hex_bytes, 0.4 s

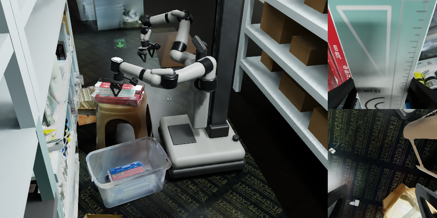R -110 1004 2096, 15 98 -10, -52 -1 -86, 89. L -265 973 1597, -16 99 4, -12 2 -99, 61. Base. Camera 1542, 0 56 83, 100 0 0

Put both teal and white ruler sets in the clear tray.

80080080080080080002B73C45688A8157D88EF672800800800
